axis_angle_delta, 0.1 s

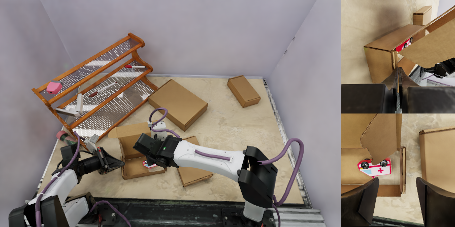R 217 44 92, 55 11 -82, 22 -97 1, 62. L 193 212 61, 53 -73 -43, 8 -46 88, 0. Camera -89 -3 856, 56 1 -83, 3 -100 0

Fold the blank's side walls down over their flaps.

right position: -0.3 0.7 0.7; rotation: 0.97 0.20 0.16 2.7; gripper: 6.4
left position: -0.5 0.1 -0.9; rotation: 0.45 0.86 0.23 2.4
